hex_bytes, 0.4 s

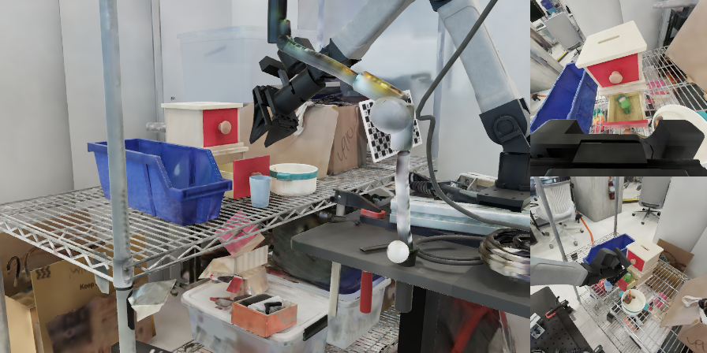R -9 142 1109, -68 58 46, 68 26 69, 47. Camera 283, 0 20 98, 100 0 0

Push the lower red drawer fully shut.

6D38938F391B77596A5EE
